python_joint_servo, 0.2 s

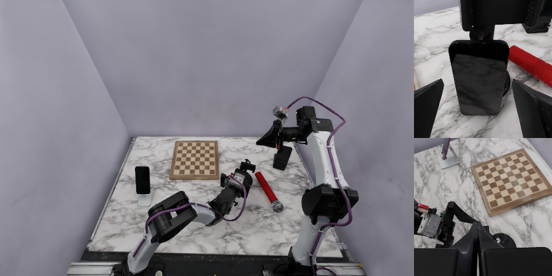R joints -7 114 129 -79 -74 -54, 409 -197 353, 23 94 -24, 95 -27 -16, 0. L joints -58 126 65 59 -31 -2, 370 -133 114, 88 -47 -3, -47 -88 1, 86. Camera -87 21 884, 70 0 -71, 0 -100 -1
right.servo_j([-0.114, 1.982, 2.251, -1.382, -1.296, -0.942])
right.gripper.move(0.000)
left.servo_j([-1.016, 2.203, 1.135, 1.036, -0.537, -0.036])
left.gripper.move(0.086)

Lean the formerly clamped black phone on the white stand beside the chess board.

left.servo_j([-1.015, 2.208, 1.142, 1.028, -0.539, -0.033])
left.gripper.move(0.087)
